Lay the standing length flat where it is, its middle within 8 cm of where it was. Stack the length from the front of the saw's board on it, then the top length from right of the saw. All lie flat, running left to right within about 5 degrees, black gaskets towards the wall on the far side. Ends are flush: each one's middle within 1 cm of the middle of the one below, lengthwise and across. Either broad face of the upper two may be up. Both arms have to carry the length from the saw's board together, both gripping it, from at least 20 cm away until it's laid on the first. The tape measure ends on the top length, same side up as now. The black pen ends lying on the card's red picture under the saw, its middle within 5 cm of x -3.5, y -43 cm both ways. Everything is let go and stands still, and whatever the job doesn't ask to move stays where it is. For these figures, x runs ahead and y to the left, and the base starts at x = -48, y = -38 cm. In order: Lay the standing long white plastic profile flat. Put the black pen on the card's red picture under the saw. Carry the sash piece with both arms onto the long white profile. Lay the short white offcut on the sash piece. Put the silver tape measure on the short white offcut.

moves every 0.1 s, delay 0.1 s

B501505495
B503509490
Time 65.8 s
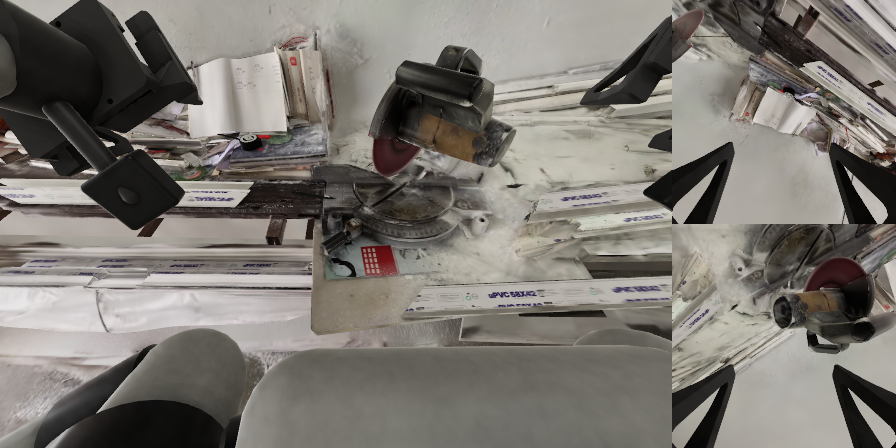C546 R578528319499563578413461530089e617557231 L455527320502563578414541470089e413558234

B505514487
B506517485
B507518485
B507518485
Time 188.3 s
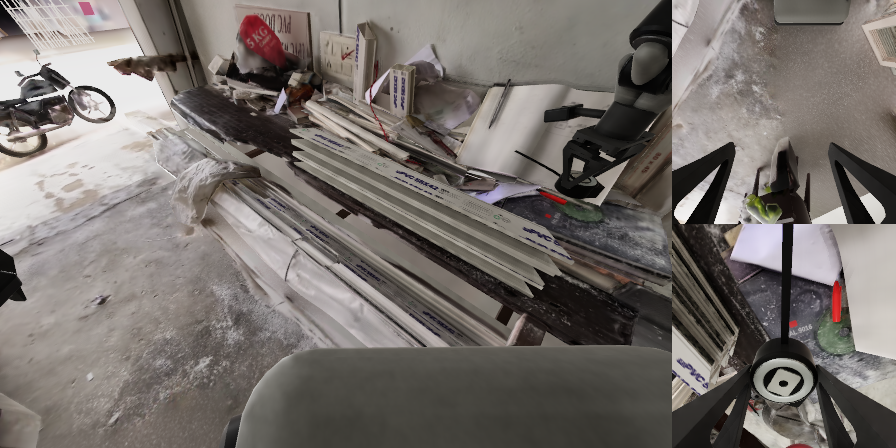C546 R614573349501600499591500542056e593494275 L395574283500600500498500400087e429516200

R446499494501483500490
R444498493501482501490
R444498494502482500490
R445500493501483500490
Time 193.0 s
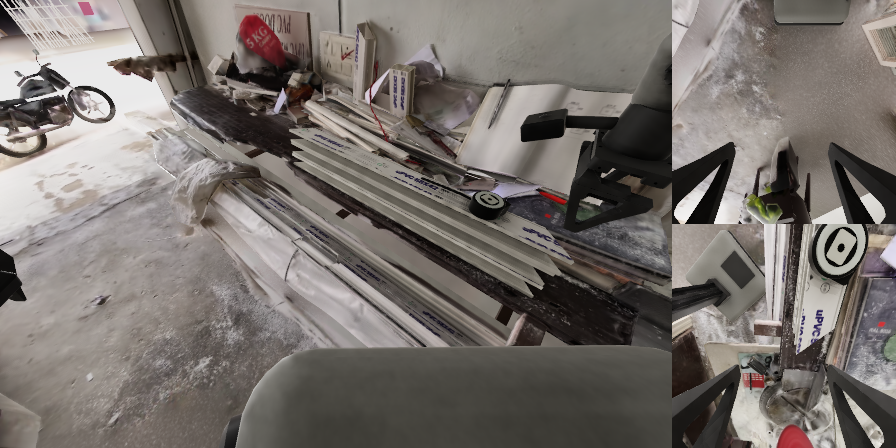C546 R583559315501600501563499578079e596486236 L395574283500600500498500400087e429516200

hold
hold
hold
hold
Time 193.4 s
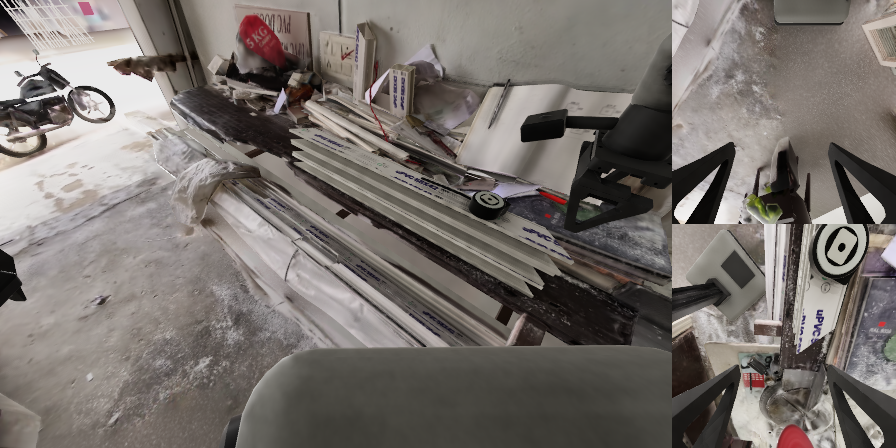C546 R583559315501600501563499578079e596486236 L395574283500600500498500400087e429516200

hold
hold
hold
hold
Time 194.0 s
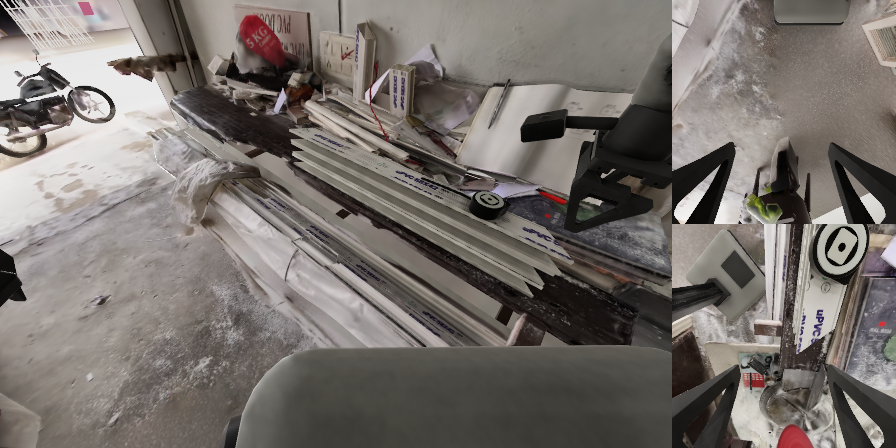C546 R583559315501600501563499578079e596486236 L395574283500600500498500400087e429516200

done
